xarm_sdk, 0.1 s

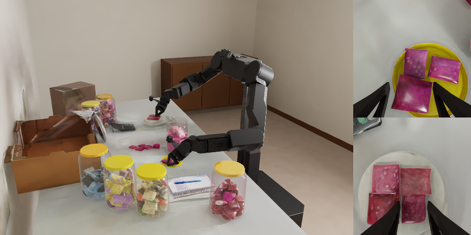R 392 -413 57, 41 -19 -89, -44 -90 -1, 40. L 501 224 23, 40 -48 -78, -77 -64 0, 63. Camera 981 1630 809, -32 -88 -34, -94 34 0
right.set_servo_cartesian([392.4, -412.8, 56.8, -179.5, -26.7, -26.3])
right.set_gripper_position(339)
left.set_servo_cartesian([501.1, 223.5, 22.7, -179.9, -39.0, -50.5])
left.set_gripper_position(532)

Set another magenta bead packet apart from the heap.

right.set_servo_cartesian([391.9, -412.3, 66.6, -179.6, -26.6, -26.2])
right.set_gripper_position(352)
left.set_servo_cartesian([503.1, 226.1, 33.1, -179.5, -38.9, -50.1])
left.set_gripper_position(536)
